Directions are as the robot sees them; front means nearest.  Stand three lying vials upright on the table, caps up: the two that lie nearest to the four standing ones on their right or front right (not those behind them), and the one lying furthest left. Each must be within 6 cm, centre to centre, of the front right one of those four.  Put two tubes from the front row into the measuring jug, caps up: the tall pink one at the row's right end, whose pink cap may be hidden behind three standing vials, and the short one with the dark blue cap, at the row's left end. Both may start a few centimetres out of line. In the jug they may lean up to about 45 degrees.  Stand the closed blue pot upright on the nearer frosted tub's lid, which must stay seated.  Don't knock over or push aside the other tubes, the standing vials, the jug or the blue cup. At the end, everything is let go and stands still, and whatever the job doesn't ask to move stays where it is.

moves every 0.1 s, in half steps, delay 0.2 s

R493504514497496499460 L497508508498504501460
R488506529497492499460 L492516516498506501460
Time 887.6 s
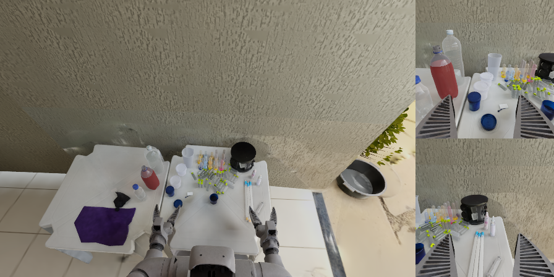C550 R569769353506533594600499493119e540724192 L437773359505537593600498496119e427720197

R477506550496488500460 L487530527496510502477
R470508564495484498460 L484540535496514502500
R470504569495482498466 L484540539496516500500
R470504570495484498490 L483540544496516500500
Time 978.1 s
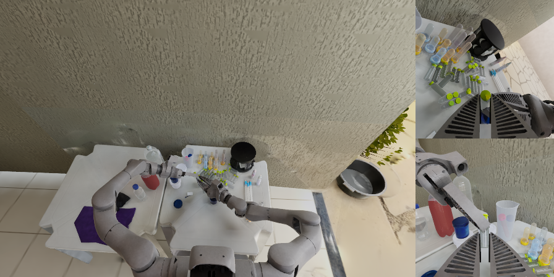C550 R478782407431525567571506570016e606732307 L476780410583555513554429454017e390685332

R501500502500500500511
hold
hold
hold
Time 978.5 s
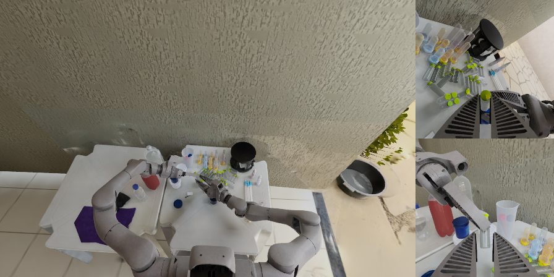C550 R478782406430525567571506571031e607732306 L477779410583554513553429454017e390685332

hold
R511496489 L489496500
R521492478 L482492499
R539482469 L481492495503500503500
R553472465 L481498495507500506500
R555470467 L481500495507498508500
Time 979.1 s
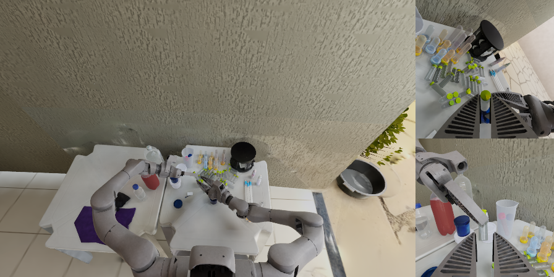C550 R481782403430526567571506571031e609730304 L475778410583555513554430454017e389685330

R558464472 L490508497511496511500
R561460475 L497516497514496514500
R564458478 L503518497515496515500
R544472486 L501510497511496511500
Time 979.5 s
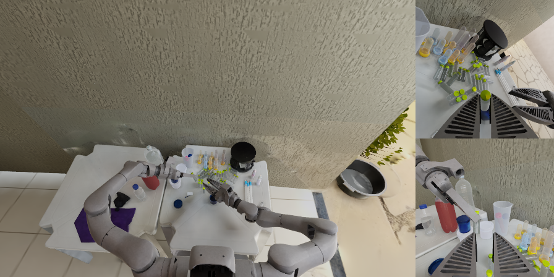C550 R491776397430526567570507571031e617724294 L472780409578560518560437450017e385683326

R547478487 L505516496514494514500
R556480477 L505530496522492521500
R542484487 L508518493514496514500
R518492497 L506520493514496514500
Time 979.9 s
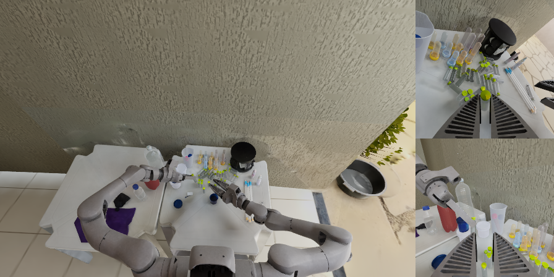C550 R501771393430526567570506571031e622718285 L472784409570566528568450447017e381683320

R502494499 L503532497522494521500
R497496499 L509538490525494524500
R497496499 L511538489523492525500
R497496499 L512538487523492525500
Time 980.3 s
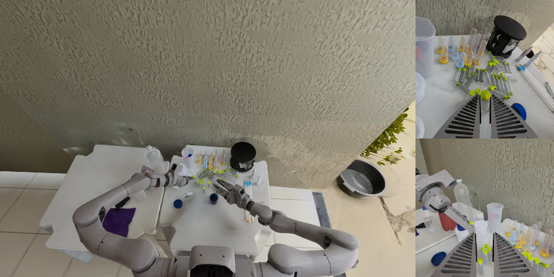C550 R506770392431526567571506570031e623715281 L473790408556571542578472444017e379685317

L514540486522494523500
L515552485518496517500
L514564488512498513500
L511566489505498507500
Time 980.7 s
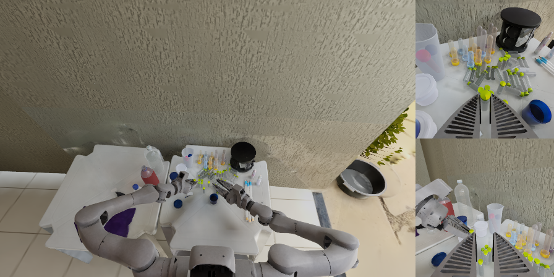C550 R505770392431525567571506570031e623715281 L473797408543571556583493445017e379688317

L508558493
L503548497
L501538497
L503532497
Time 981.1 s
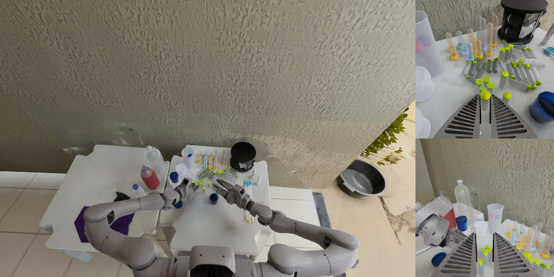C550 R505769392431525567571506571031e623715281 L475808407539571559584499446017e382694322

L503526497
L503522497
L501518497
L501516497
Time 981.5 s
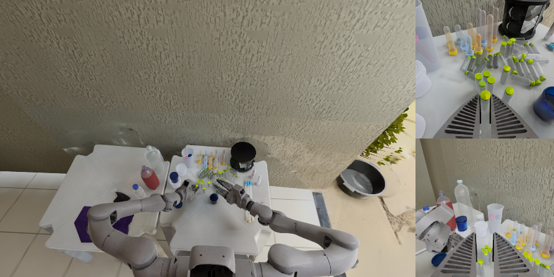C550 R505769392431525567571506570031e623715281 L475813407539571559584499446017e384697324

L501516497
L501514497
L501514497
L501512497
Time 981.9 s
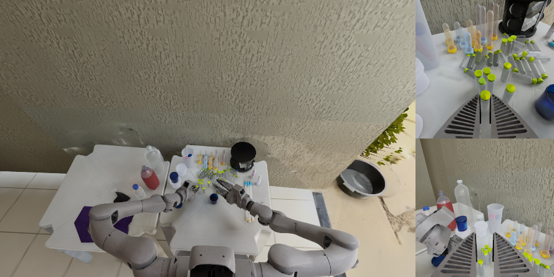C550 R505769392431525567571506570031e623715281 L475816406539571559584499446017e385699325

L501508497
L501504497
L501504497
L501504497
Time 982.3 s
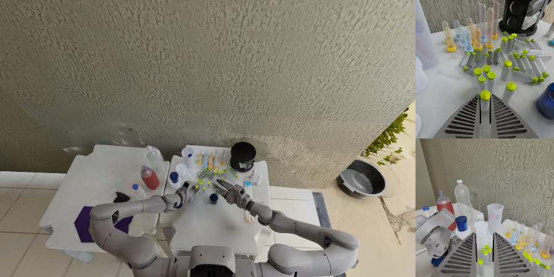C550 R505769392431525567571506570031e623715281 L475817406539571559584499446017e385699325

hold
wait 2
L500500500501500502516
L500500500501500502516
L500500500500500500510
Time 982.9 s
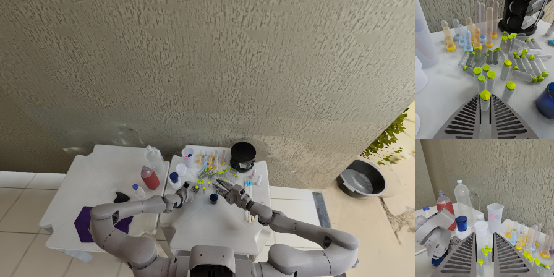C550 R505769392431525567571506570031e623715281 L475817406539571559584499446020e385699325

hold
hold
hold
hold
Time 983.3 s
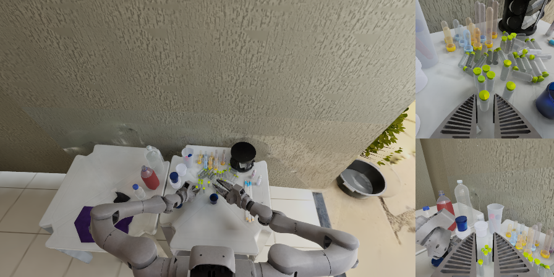C550 R505769392431525567571506570031e623715281 L475817406539571559584499446032e385699325

L497490497
L495482493
L491460489
L487442484
L486424482
L486412482
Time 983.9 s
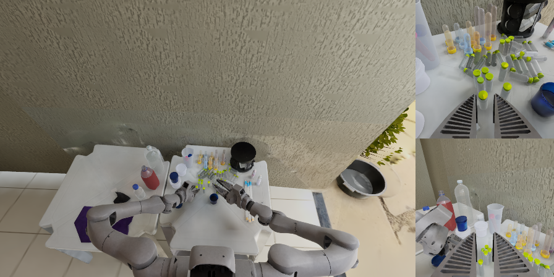C550 R505769392431525567571506570031e623715281 L474812404539571559584499446032e382696322

L491398484
L493392483
L495412489
L497436493
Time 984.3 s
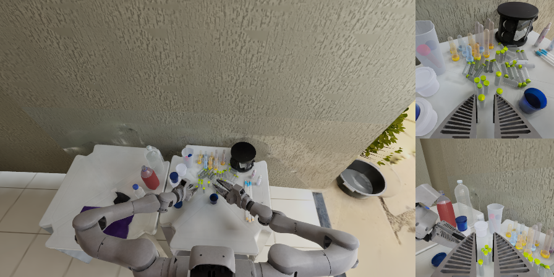C550 R505769392431525567571506570031e623715281 L473795399539571558584498446032e377689313

L498466496
L498486501
L499496503
hold
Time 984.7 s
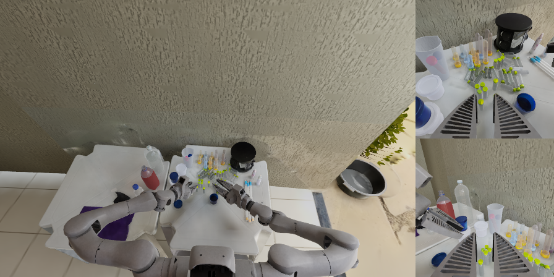C550 R505769392431525567571506570031e623715281 L472785397539571559584499446032e374685307

hold
hold
hold
hold
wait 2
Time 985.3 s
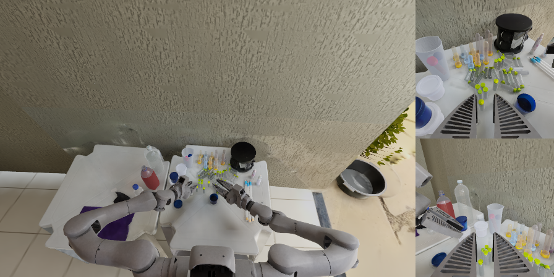C550 R505769392431525567571506570031e623715281 L472784397539571559584499446032e374685307

hold
hold
hold
hold
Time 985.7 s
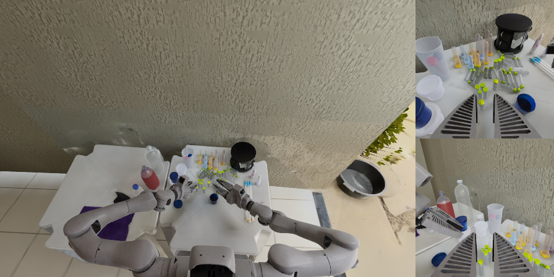C550 R505769392431525567571506570031e623715281 L472784397539571559584499446032e374685307

hold
hold
hold
hold
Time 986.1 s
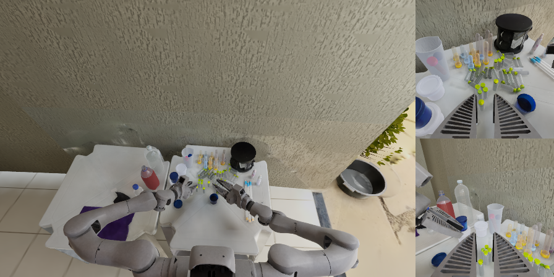C550 R505769392431525567571506570031e623715281 L472784397539571559584499446032e374685307

hold
hold
hold
hold
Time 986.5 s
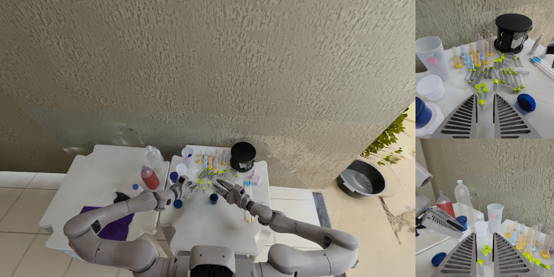C550 R505769392431525567571506570031e623715281 L472784397539571559584499446032e374685307

done
